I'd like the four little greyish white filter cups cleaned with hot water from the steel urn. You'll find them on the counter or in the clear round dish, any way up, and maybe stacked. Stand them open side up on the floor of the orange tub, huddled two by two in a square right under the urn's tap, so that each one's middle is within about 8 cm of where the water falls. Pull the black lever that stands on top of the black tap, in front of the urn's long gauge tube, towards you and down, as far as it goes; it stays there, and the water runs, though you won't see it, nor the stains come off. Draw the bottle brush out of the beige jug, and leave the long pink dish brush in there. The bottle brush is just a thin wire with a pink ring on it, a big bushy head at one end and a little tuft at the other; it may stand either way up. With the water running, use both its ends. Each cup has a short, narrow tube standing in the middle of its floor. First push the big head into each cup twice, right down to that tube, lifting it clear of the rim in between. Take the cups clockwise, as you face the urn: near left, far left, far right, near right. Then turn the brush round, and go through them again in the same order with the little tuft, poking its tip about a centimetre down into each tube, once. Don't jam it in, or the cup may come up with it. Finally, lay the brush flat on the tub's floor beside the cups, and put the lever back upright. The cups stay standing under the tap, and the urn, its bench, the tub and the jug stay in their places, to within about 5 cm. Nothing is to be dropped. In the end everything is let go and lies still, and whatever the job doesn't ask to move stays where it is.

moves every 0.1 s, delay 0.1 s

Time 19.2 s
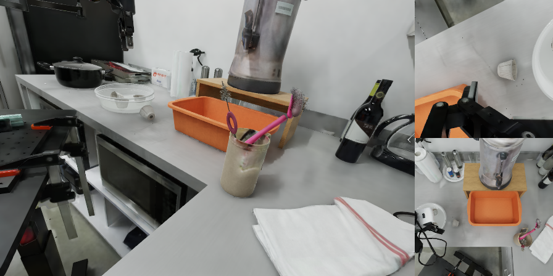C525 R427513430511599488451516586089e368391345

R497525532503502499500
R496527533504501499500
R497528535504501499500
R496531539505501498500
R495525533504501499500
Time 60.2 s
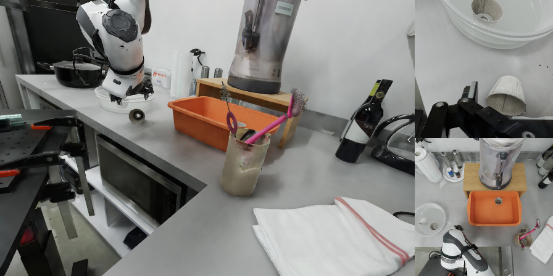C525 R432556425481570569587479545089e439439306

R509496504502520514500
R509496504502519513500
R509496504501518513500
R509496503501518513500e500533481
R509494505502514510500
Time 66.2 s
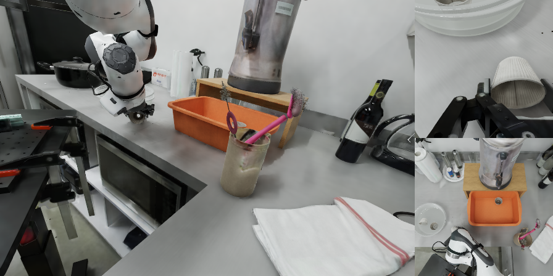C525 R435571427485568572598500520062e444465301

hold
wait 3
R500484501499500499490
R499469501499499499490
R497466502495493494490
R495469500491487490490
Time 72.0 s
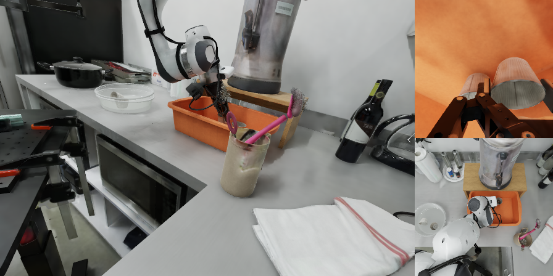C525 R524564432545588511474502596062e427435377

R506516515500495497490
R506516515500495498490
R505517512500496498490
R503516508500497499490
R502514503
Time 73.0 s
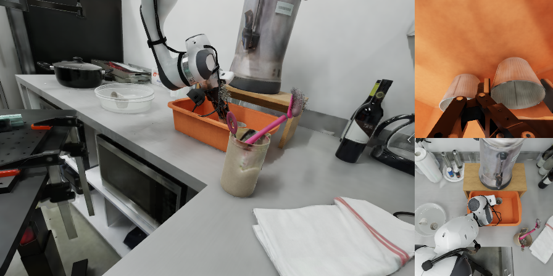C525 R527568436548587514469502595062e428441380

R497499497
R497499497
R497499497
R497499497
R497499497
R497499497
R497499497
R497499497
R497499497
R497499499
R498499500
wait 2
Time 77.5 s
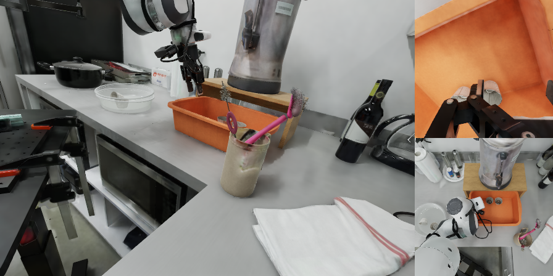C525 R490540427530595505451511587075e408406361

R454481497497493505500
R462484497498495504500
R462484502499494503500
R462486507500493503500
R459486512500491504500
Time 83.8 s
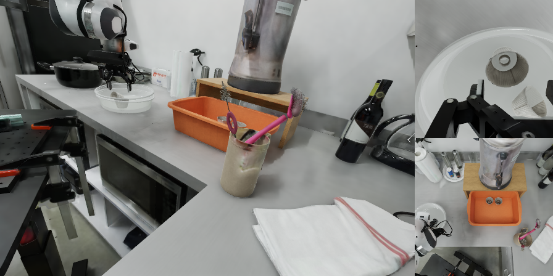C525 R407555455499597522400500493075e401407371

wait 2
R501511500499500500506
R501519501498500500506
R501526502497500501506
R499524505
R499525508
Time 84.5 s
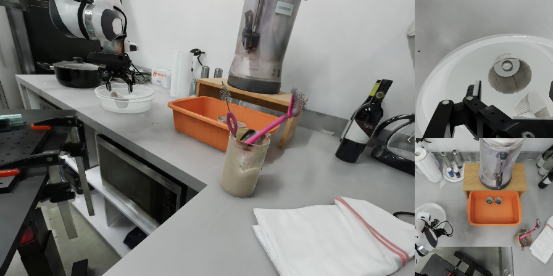C525 R408558453500598520400501493081e401408372

R500525509
R501524509499500501500
R500522509
R500521509
R499520509
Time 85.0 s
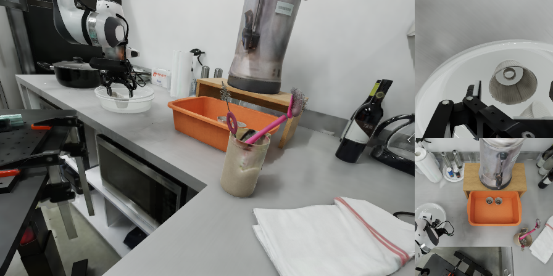C525 R408563453500598518400501493081e402411376

R500520508500500501500
R500519508
R499516508
R499513508
R499511507
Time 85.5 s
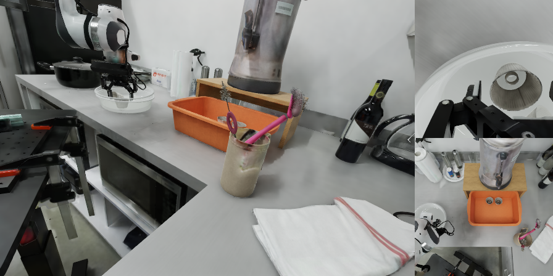C525 R409566454500599517400501493081e402413379

R499510506
R499510506
R499510505
R499508504501500501460
R500505503500500501460
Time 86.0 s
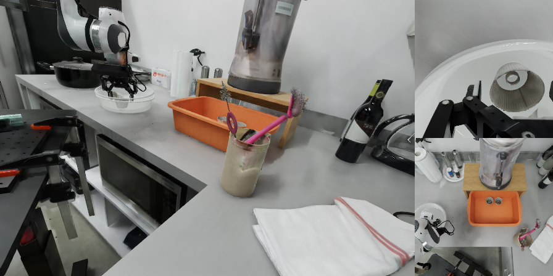C525 R408568455499598518400501493081e403414380

R500501502500500501460
R500498501500500500460
R500498498500500500460
R499498497500500500460
R499498498500500500460
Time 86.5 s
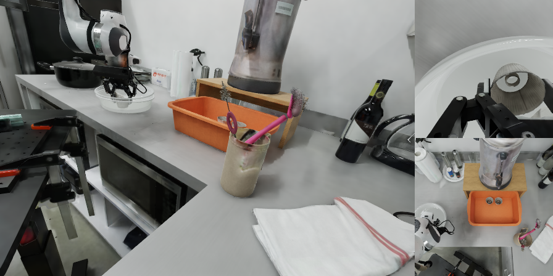C525 R409569456499598518400500494062e404416381

R499498497
R499498497
R499498497
R499498497
R499498497
R499498498
R499498498
R500498498
R500498498
R500498498
R500498499
R501498500
R501498501
hold
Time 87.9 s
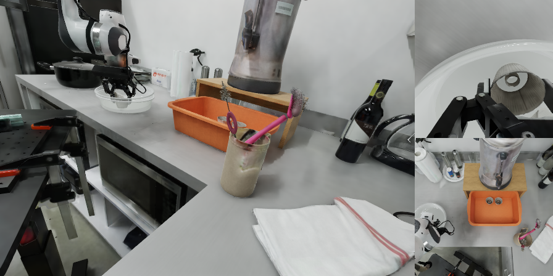C525 R408569455499598518400500493062e404415381

hold
hold
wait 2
R501486501
R501471502
R509454511499506500490
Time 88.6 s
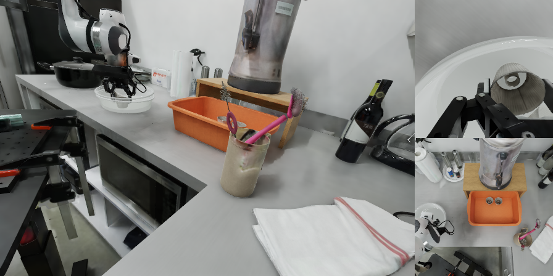C525 R408567456499598519400500494062e403414379

R518443518497511500490
R526436525496516500490
R531434532496518501490
R541440523497519501490
R549447512499519501490
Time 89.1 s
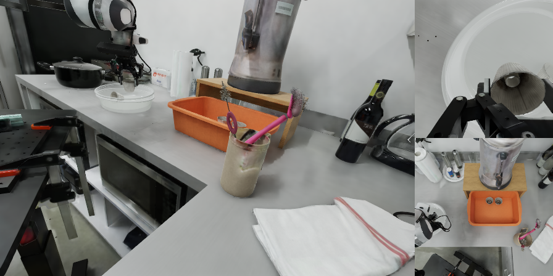C525 R415549462501598518400500507062e401406370

R549465495500515501490
R545480483500511501490
R538490476500508502490
R524496480500504502490
R522496478500503502490
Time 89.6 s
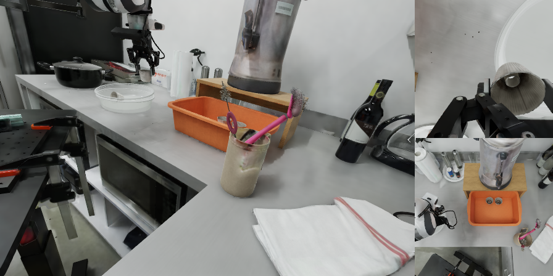C525 R435535460507598518404502527062e398401362

R523495477501503501490
R528493474502503500490
R523493479
R525493478503502500490
R526493477503502500490
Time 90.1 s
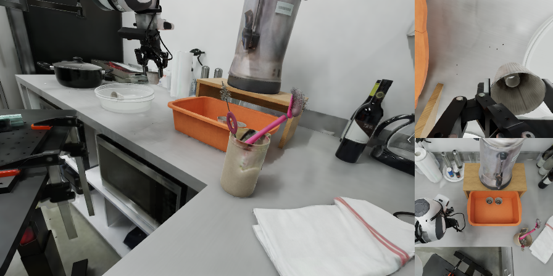C525 R445534450508598517405502531062e399400358

R530493475503502500490
R524494480503502500490
R525494480503502499490
R526493480503502499490
R530493477504503499490
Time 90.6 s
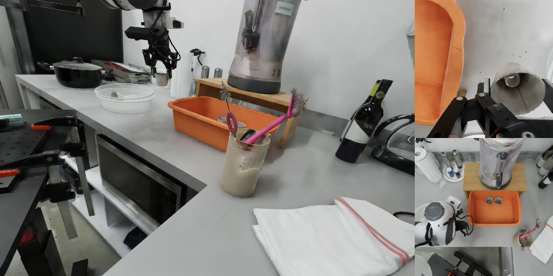C525 R456533440510598519406503535062e399398353

R525493481503502499490
R527493480503502499490
R527493480503502499490
R531492478504503499490
R526493482503502499490
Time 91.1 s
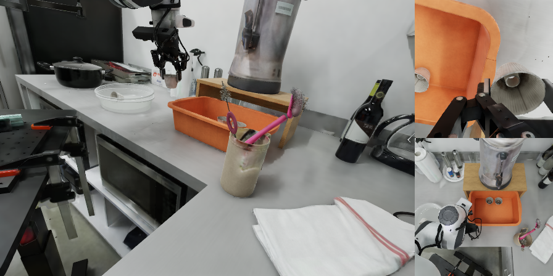C525 R467532430512597520408504539062e399398350

R528494482503502499490
R530495482503503500490
R534495480503503500490
R530495485503503500490
R535498488503503500490
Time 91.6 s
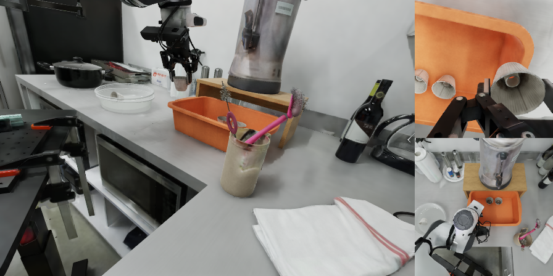C525 R478531419515597521410504543062e401398347

R539501491503504500490
R545505492503505500490
R540507496503504501490
R543515499502504502490
R547520501501505503490
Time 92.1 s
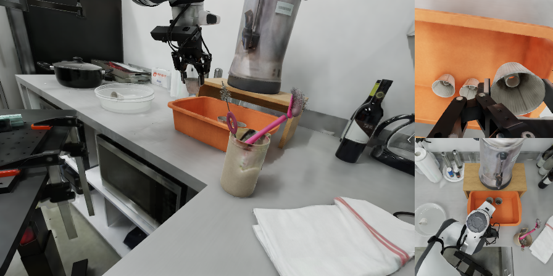C525 R489530411518596520414505550062e404399345

R552524501501506503490
R545523504500505503490
R544527508500506504490
R544530511499507505490
R548532511498508505490
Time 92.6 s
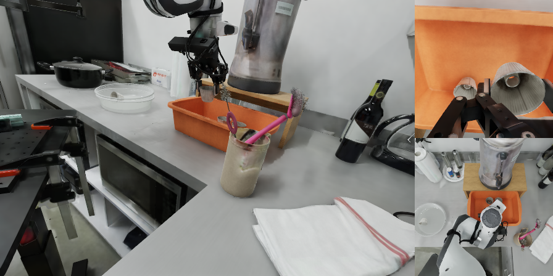C525 R503535407518596520418504556062e414404345

R541528511498506505490
R543530511498507505490
R545532510497507505490
R549534509497509504490
R542531509497507504490
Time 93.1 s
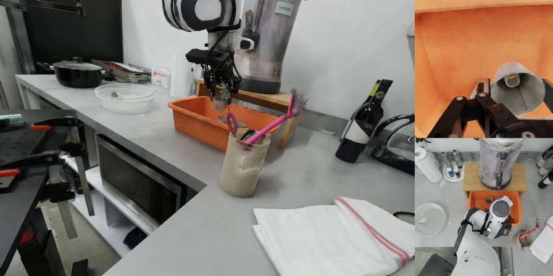C525 R515542408516597517423501564062e424413347

R537539510497506503490
R531544509497504503490
R527543508497503503490
R520542508497502502490
R515539507498501502490
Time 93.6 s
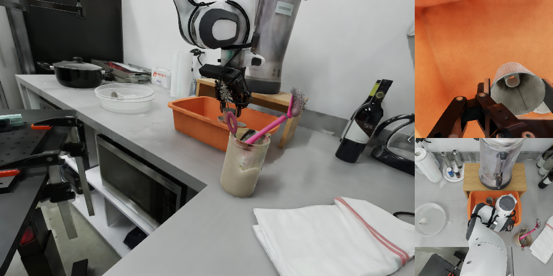C525 R525552408514598515428500570062e432423351

R511535507
R509528506e510523515
R509524506e508521515
R509522507
R508521509
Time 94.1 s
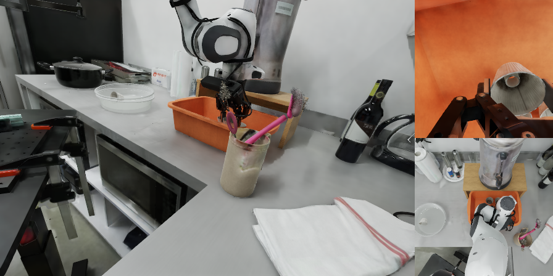C525 R526561408512598513429499570062e436429353

R508521509
R508522508
R508522508
R508520508
R508517508
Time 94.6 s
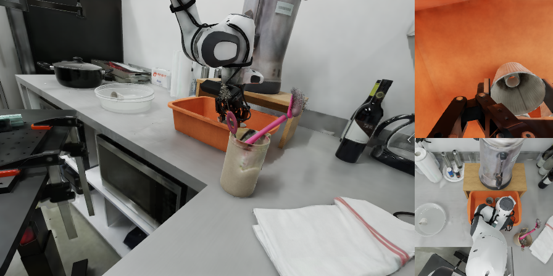C525 R526564408512598513429500570062e437431354

R508515508
R508513508
R508512508
R507511507
R505509506
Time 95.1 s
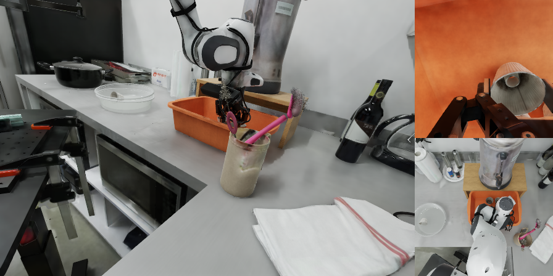C525 R527566409513598513429500570062e438433355

R504505503
R502501500
R501498498
R499496498
R498497498
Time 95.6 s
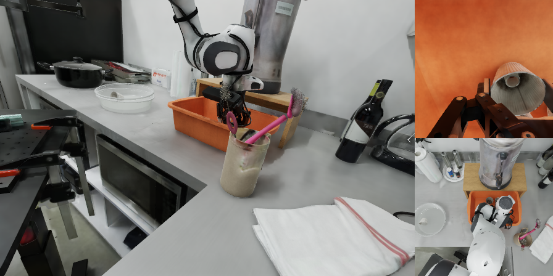C525 R529569411513598513429500570062e439436357

R497497498
R497497498
R497497498
R497497498
R497497498
R497498498
R496498499
R496499499
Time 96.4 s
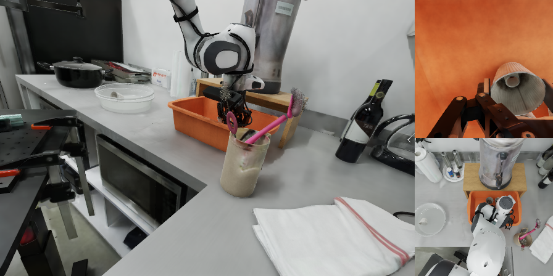C525 R529568410513598513429500570062e439436356

R496500500
R496500500
R498500500
hold
hold
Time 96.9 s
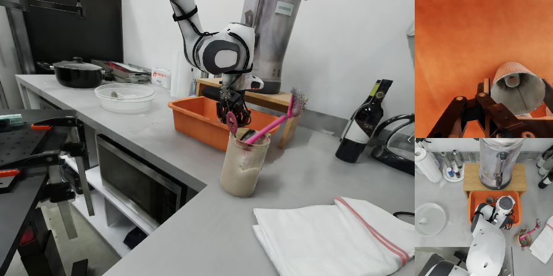C525 R528568410513598513429500570062e438435356

hold
hold
hold
R500500501499500500514
R500500501499500500514
R500500500499500500514
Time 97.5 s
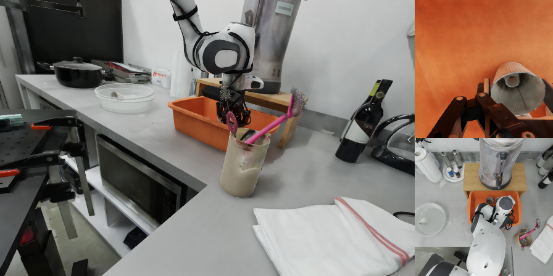C525 R528568410513598513429500570063e438435356

R500500500499500500511
hold
hold
hold
hold
hold
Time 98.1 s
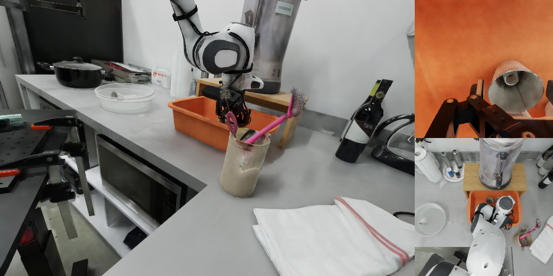C525 R528568410513598513429500570075e438435356

hold
R502500499
R498487494
R494474489
R483464488499500501500
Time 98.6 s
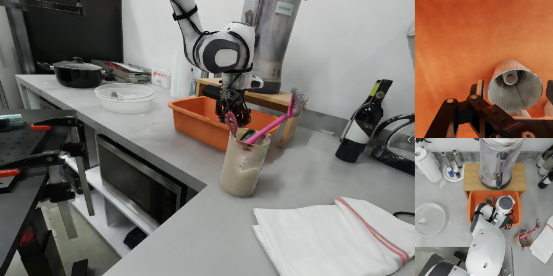C525 R528567410513598513428500570075e438434356

R471459487499500503500
R457465491498499505514
R449472496498499507514
R443480501498500509514
R454488503498500507500
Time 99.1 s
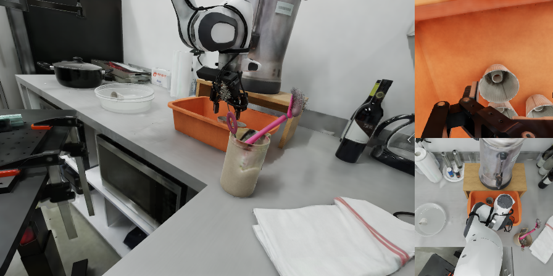C525 R521555407510599510427500569087e432424354

R456490505498501507500
R456490507498500507500
R452488509498500508500
R460489508499500506500
R460487512500501506500
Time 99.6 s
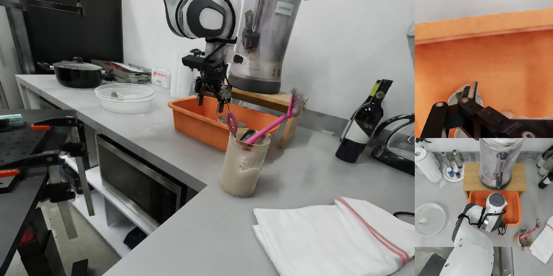C525 R503551409499600504426496567089e425416354

R458487514500501507500
R454487518500500508500
R463489516500500506500
R464489520501500505500
R464489523501500505500
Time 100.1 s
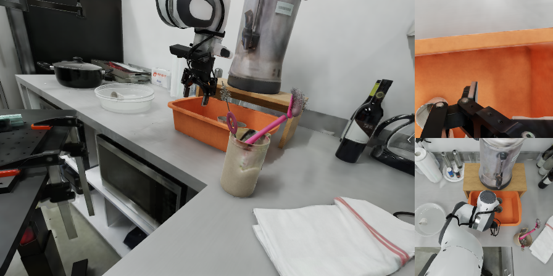C525 R490547413491600502425492566089e420411355

R460489527501500506500
R468490523501501505500
R469490527502501504500
R470490530503501504500
R467490534503500505500
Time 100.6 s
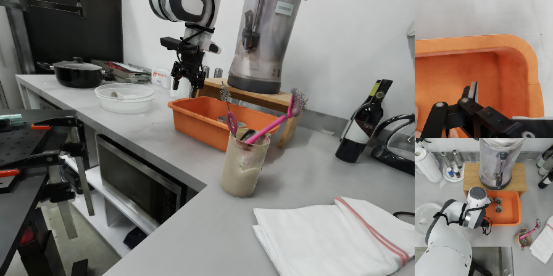C525 R477543422485599501425488565089e416409357

R473492528503500504500
R473492530502500504500
R473491533503500504500
R470490538503500504500
R477491533503501504500
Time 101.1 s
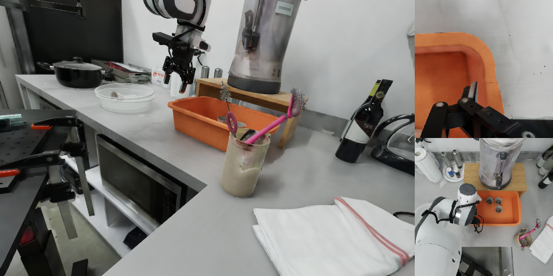C525 R466541432480598502424483563089e414408359

R477490535503501504500
R477489536503501505500
R474488541503500505500
R480491535503500504500
R478492537503500505500
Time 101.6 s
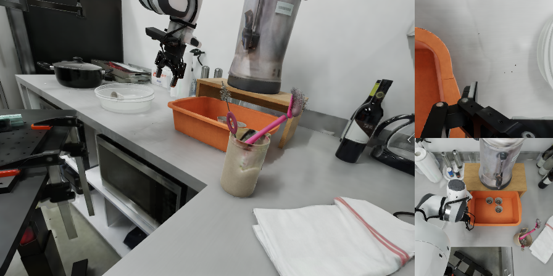C525 R456538443476597503424479561089e412408362

R476495539503501506500
R472495543503501507500
R478498538503501506500
R476502538502500506500
R473505538502500507500
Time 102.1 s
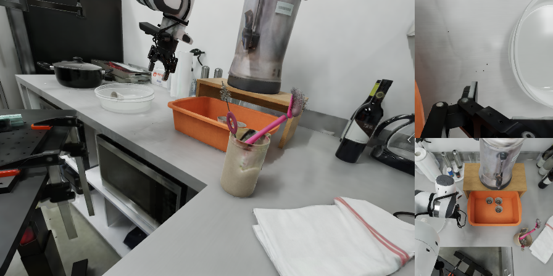C525 R446535453472596503424476560089e410409365

R468507540502500509500
R474507535502501508500
R472510534502501509500
R470513532501501509500
R464515533501500511500
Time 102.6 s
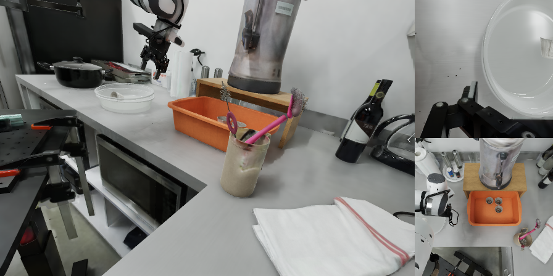C525 R434536461465594502424471558089e411412369

R472513529501501509500
R470516527501501510500
R469519525500501510500
R464522525500500511500
R471519523500501510500
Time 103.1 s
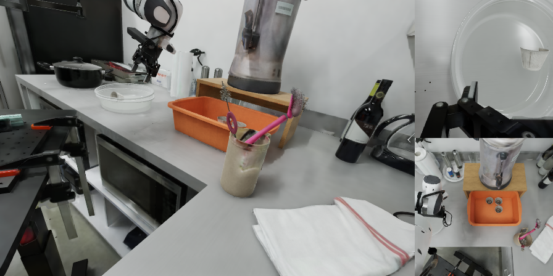C525 R422542466457590499425465557089e413416374

R469520524500501510500
R467521523500501511500
R464521523499501511500
R470519522500501510500
R473517522500502509500
